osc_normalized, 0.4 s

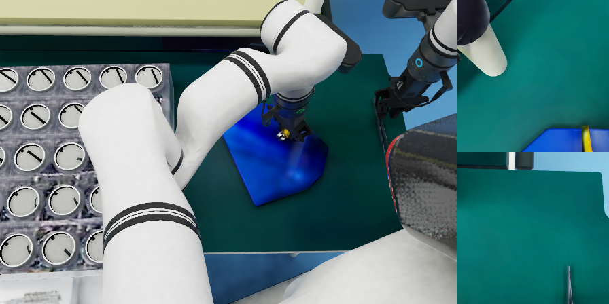R 285 -243 48, 0 1 -100, -28 -96 -1, 16. L 325 -65 23, 7 -20 -98, -94 -34 0, 18. Camera 66 186 700, 35 -18 -92, -36 -93 4

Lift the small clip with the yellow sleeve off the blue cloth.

[0.001, 0.002, 0.033, 0.000, 0.000, 0.000, 0.45, -0.005, 0.000, -0.007, 0.000, 0.000, 0.000, 0.71]
